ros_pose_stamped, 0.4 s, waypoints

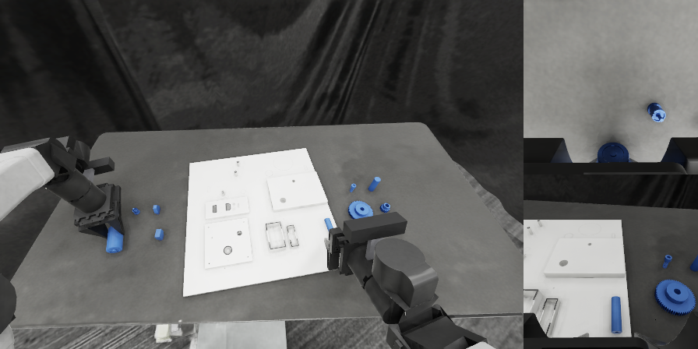R 333 -186 48, 89 10 -44, 11 -99 0, 50. L 398 354 23, 4 1 -100, 25 -97 0, 29. Camera 157 -11 544, 61 -2 -79, -6 -100 -2
right_pose: {position: {x: 0.3327, y: -0.1862, z: 0.0476}, orientation: {x: -0.848, y: -0.048, z: -0.527, w: 0.030}}
right_gripper: {position: 0.0499}
left_pose: {position: {x: 0.3985, y: 0.3542, z: 0.0235}, orientation: {x: -0.992, y: -0.126, z: -0.019, w: 0.000}}
left_gripper: {position: 0.0294}

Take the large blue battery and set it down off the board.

right_pose: {position: {x: 0.3469, y: -0.1876, z: 0.0434}, orientation: {x: -0.846, y: -0.048, z: -0.531, w: 0.030}}
right_gripper: {position: 0.0349}
left_pose: {position: {x: 0.3976, y: 0.3538, z: 0.0515}, orientation: {x: -0.992, y: -0.126, z: -0.017, w: 0.000}}
left_gripper: {position: 0.0490}
